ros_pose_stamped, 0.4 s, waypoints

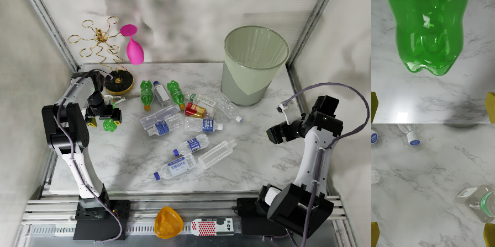R 246 -364 201, 51 17 -84, 41 -91 7, 87. L 340 329 83, -16 -2 -99, 7 -100 0, 86. Camera -164 -10 951, 50 0 -87, -1 -100 -1
right_pose: {position: {x: 0.2462, y: -0.3640, z: 0.2007}, orientation: {x: -0.936, y: -0.214, z: -0.278, w: 0.026}}
right_gripper: {position: 0.0869}
left_pose: {position: {x: 0.3396, y: 0.3286, z: 0.0828}, orientation: {x: 0.996, y: 0.036, z: -0.083, w: 0.005}}
left_gripper: {position: 0.0859}

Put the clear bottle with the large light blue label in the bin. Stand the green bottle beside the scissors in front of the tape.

right_pose: {position: {x: 0.2229, y: -0.2552, z: 0.1931}, orientation: {x: -0.886, y: -0.427, z: -0.179, w: -0.008}}
right_gripper: {position: 0.0878}
left_pose: {position: {x: 0.3395, y: 0.3286, z: 0.0828}, orientation: {x: 0.996, y: 0.037, z: -0.084, w: 0.005}}
left_gripper: {position: 0.0858}
